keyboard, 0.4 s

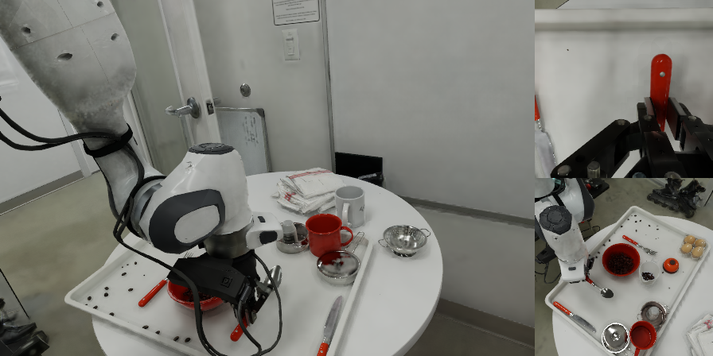R -114 510 482, -2 100 -2, -88 0 47, 14. Camera 576, -6 43 90, 99 14 0

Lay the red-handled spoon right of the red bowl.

> d1 f14 s1 x14
